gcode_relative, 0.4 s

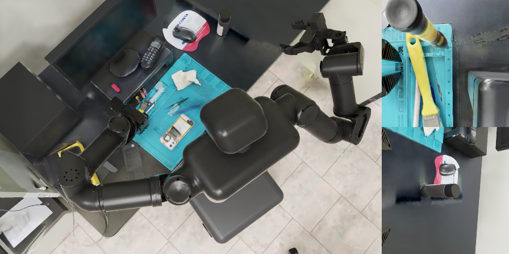R 259 -440 248, 74 32 -59, 38 -93 -2, 94. L 318 219 20, 0 0 -100, 28 -96 0, 12. Camera -36 206 1445, 16 -12 -98, -57 -82 0

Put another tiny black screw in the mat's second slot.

T2 G91 G1 X-9.4 Y-11.9 Z34.1 A0.0 B0.2 C-0.2 S13.4
